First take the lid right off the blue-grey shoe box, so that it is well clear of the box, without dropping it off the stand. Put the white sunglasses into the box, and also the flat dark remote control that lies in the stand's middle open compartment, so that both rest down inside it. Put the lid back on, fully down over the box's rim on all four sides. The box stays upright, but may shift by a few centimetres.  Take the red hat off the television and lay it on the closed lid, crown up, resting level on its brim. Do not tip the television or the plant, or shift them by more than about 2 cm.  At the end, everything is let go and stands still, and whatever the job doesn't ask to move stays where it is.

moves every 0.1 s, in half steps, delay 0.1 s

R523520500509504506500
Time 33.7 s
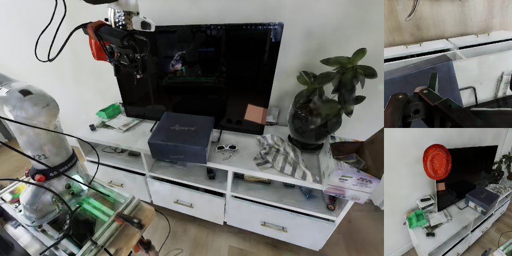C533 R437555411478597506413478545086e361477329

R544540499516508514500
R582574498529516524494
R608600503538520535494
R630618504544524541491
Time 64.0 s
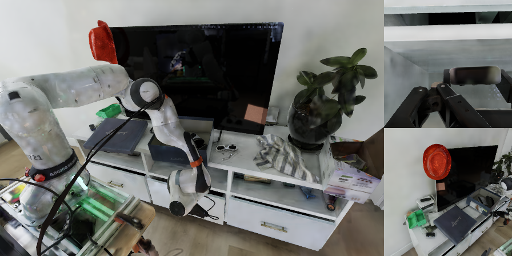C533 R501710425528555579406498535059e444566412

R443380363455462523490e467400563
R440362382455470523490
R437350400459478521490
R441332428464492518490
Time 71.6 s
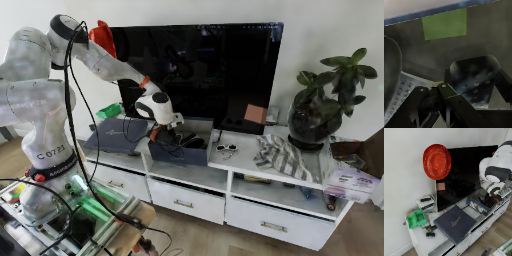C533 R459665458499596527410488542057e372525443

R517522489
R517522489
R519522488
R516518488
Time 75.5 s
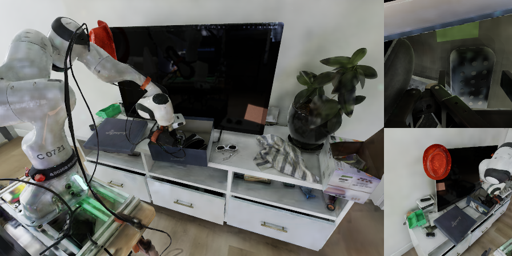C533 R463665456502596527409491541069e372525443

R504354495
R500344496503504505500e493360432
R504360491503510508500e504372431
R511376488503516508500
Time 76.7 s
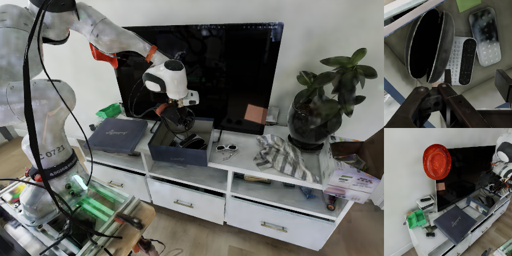C533 R480629446499596527428481567054e381500432

R579506491493536511496
R589508484491540513495
R574512489492532510500
R583516486490534511495e564544516
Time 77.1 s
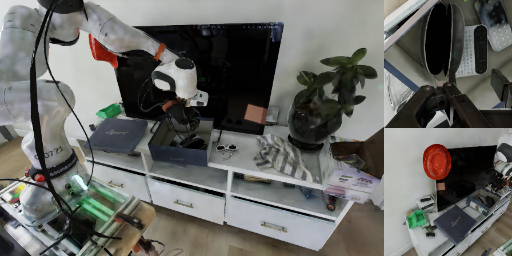C533 R489627443498596528443476579047e389502432

R588520483489538512495e572546514
R574518489490530511495
R581524487492530510500
R588532485493532511500
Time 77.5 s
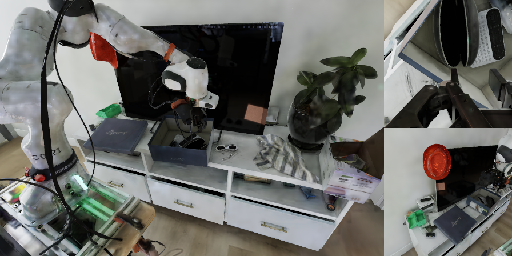C533 R499627440498596527458475587042e397504432

R574532489492526510500
R580544488490524511500
R584554487489524509500
R590562486490524511500
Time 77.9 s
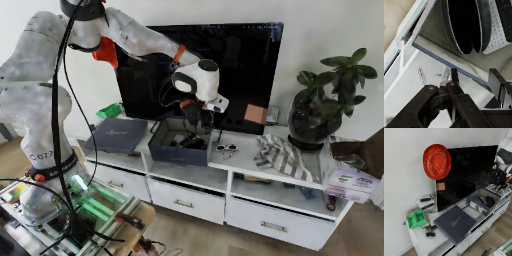C533 R509629437498596528471473592042e406509432

R570556492491518508500
R566558492491516508500
R559558496493514507500
R557556500493514507500
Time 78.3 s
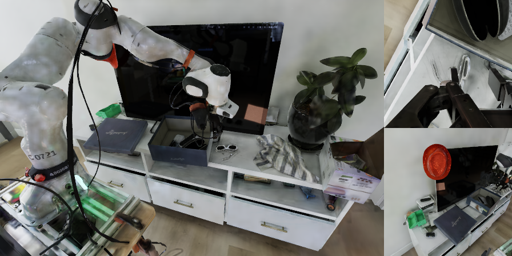C533 R518633434497596526480474594042e414515432

R553554502494512506500
R546550502494510506500e550552493
R540546503496510505500e542546492
R535542504496508505500
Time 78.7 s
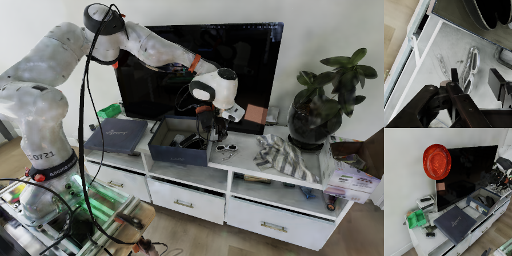C533 R524637433497597525485474595042e419520431

R532538501496508505500
R530538503494508506500
R527538502494506506500
R525540503494506506500
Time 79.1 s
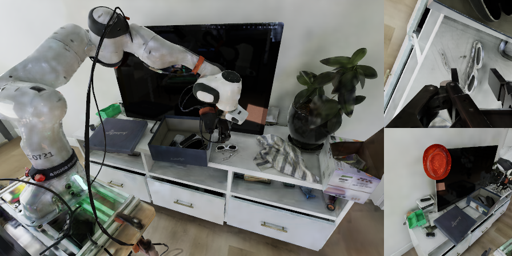C533 R527639432497597526488474596042e423522430

R518538503494504506500
R512536504494504506500
R508532505496504505500
R506530506495502503500
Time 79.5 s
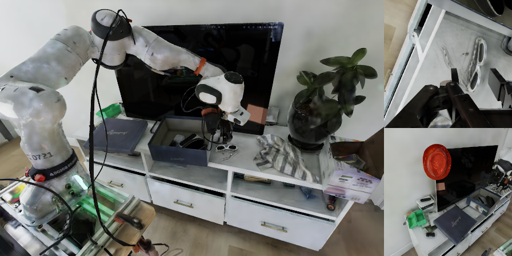C533 R529640432497597526489474596042e424524429

R506528506495502503500
R506528506495502503500
R507526503495502503500
R506520499
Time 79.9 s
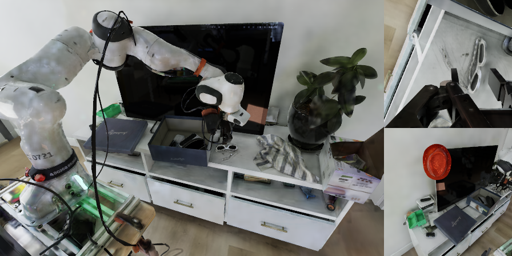C533 R529642433496597525490475596042e425525429

R505510497
hold
R500496500
R498492501
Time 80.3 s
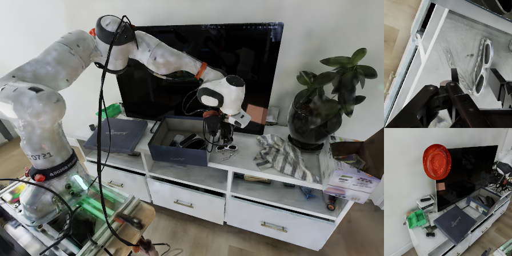C533 R530644432496597523490477597042e426528430

R497494502
R497494502
R496494500
R496494500
R496494500
R496494500
R496494500
R496494500
R496496500
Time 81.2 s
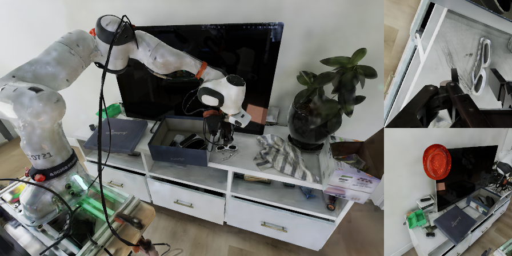C533 R530644433495597523490476597042e426528429

R496498498
R496500498
R496502498
hold
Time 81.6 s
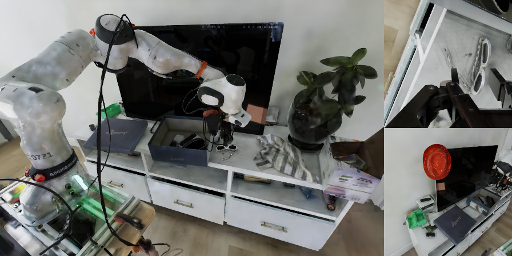C533 R530643432495597524491476597042e426527429

hold
hold
hold
hold
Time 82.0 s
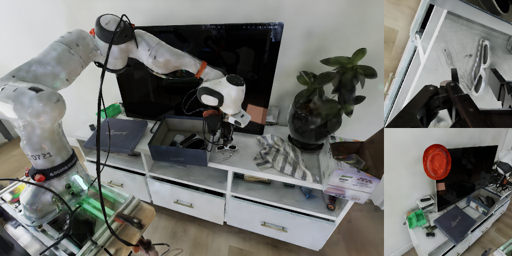C533 R530644432495597523491476597042e426527429

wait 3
R504516518
R506532536500502500500
R508552559500502500495
R515568573499504498495
R522574569498506497500
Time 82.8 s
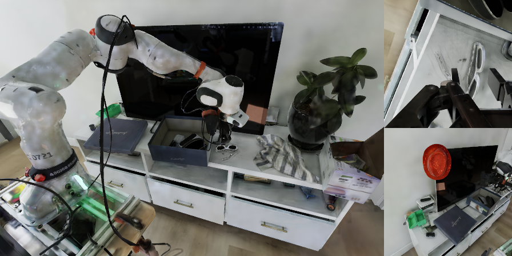C533 R528646437494597524491475596039e425528430

R525582560498506497500
R527584547498506497500
R529580539500506496500
R529574527500506496500
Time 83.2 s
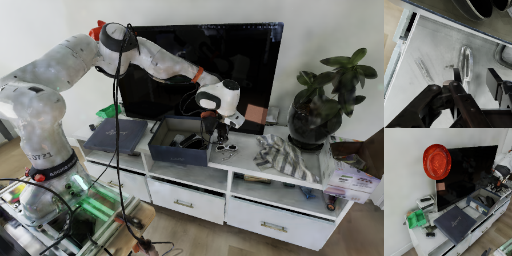C533 R527654446494597523491476597036e425534431

R529566520501504497500
R526558515e526546489
R527552514502504496500
R524544511502504496500
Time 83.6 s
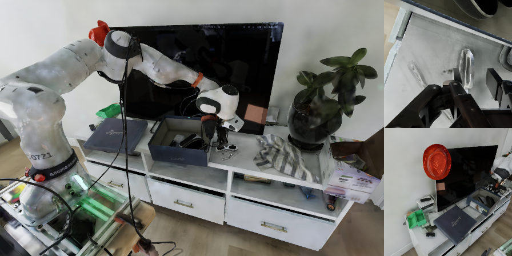C533 R528660448494597523491477597036e427538431

R522542510
R521540511
R519542512
R518542510
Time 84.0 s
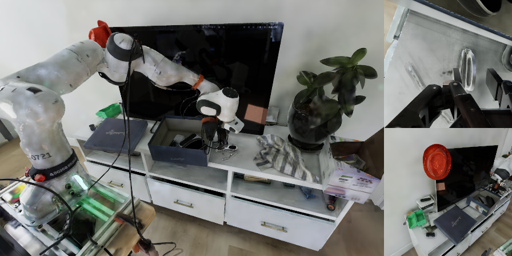C533 R528663449494597523491476597036e428540431

R519538507
R520534506501506497500
R520528506502506496500
R520526506502506496500
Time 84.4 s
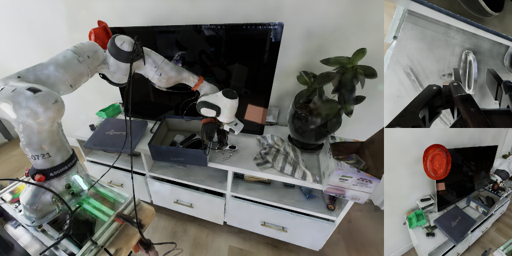C533 R528665449494597523491477597036e428542431

R519526507
R518526506
R515524505
R511518503
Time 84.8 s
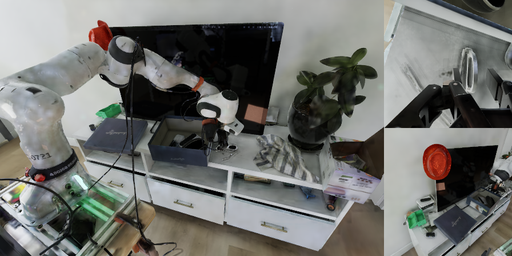C533 R529666450495597524493476597036e429543430

R508510502
R504502502
R501496502
R498494501
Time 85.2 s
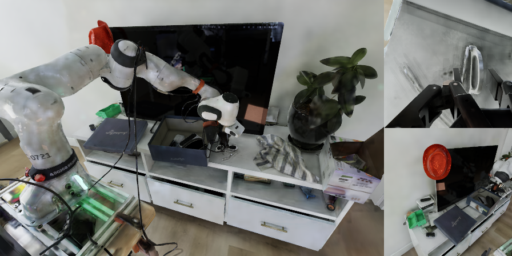C533 R531669450496597524493476597036e430545430

R497494499
R497494499
R496494498
R496494498
R496494498
R496494498
R496494498
R496496498
R496496498
R494496499
R494498499
R496498500
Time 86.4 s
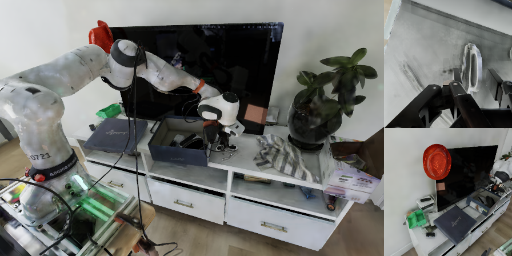C533 R531668450496597524494476597036e430545430

R496500500
R496500500
hold
hold
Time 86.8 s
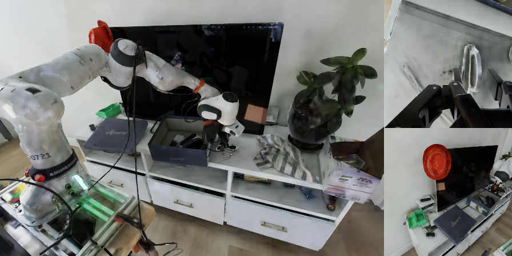C533 R531668450496597524494476597036e429545430

hold
hold
hold
R500502500500498500463
R500502500500498500463
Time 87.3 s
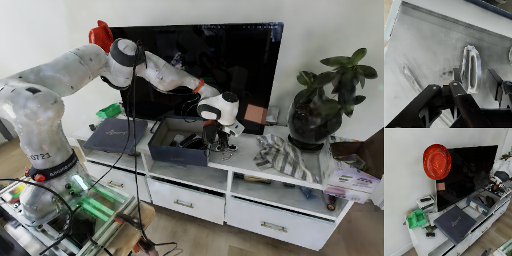C533 R530668450496597524494476597035e429545430

R500502500500498500465
R500502500500498500475
R500502500500500500485
R500504500500500500494
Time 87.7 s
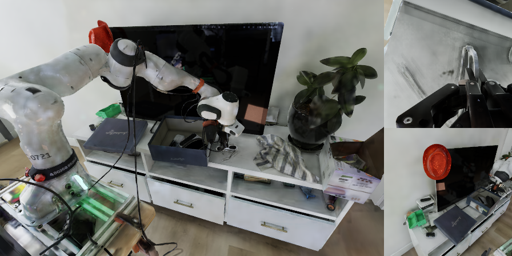C533 R530668450496597524493476597005e429545430

R501486494498500501494
R502470492498500501494
R504446488
R504426488
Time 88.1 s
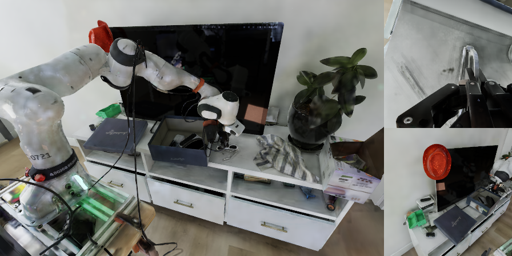C533 R531666450497597524493476597005e429544430

R508396490
R512376493
R514370496
R512372497e497420483
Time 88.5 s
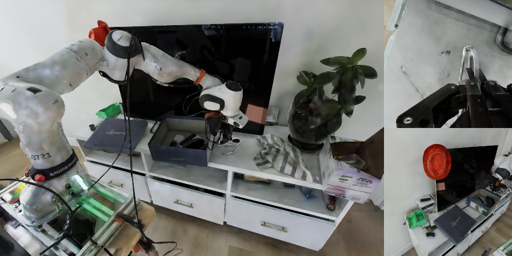C533 R534653448497597524491476597005e428537430

R508396497e498432482
R503418498500504504494
R499450498500504504494
R498476497499504506494
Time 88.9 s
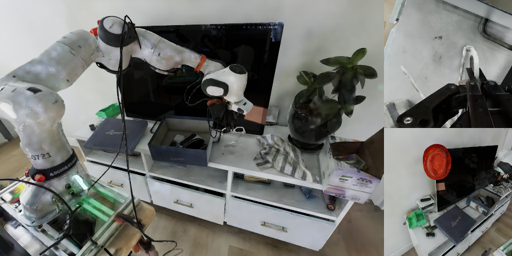C533 R537637449497597524491476597005e428528428

R497492495498504504494
R497498495498504504494
R498498497498504504494
hold
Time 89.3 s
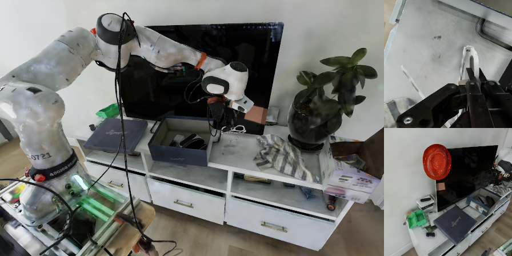C533 R536636448497597525491475596005e428526428

hold
R501496502
R502496503
R505496504
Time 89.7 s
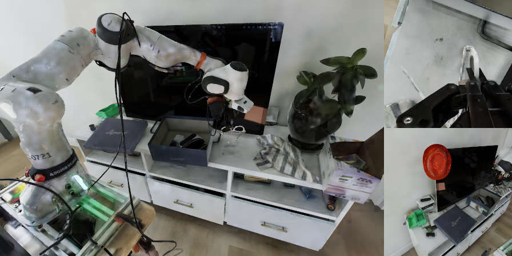C533 R536636447496597524493476597005e428526428

R505498504
R504500502
hold
hold
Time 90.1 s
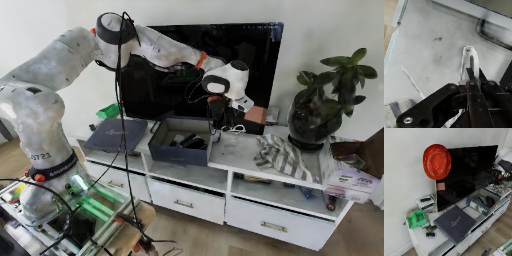C533 R536635448496597524493476597005e428526427

hold
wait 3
R502478499
R502454499
R479432508
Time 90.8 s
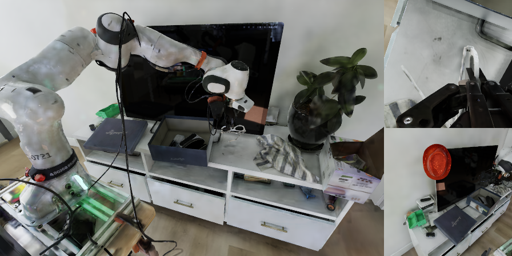C533 R536635448496597524493476597005e428525427

R456416516502498499494
R426434525502496499494
R401458531502494499494
R386484529502494499494
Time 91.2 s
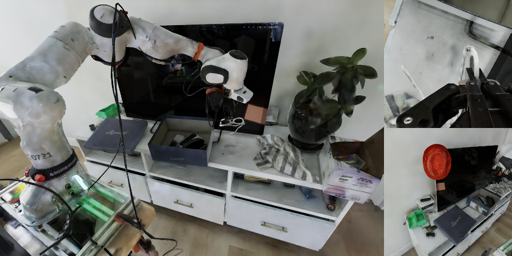C533 R533625452495597525491475596005e424519428

R408496515501494497494e431442510
R414500509501494494494e432442505
R414498509503494493494
R405494514506492494494
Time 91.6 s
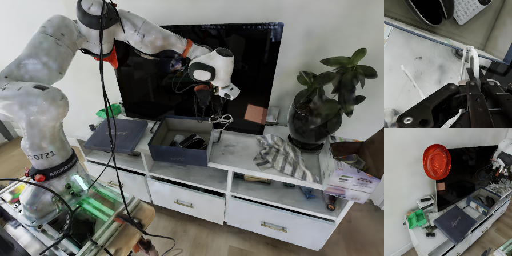C533 R520624457494597525489475596005e414513430

R419494510506494494494
R417494514506492494494
R412494515506492494494
R406494519506492494494
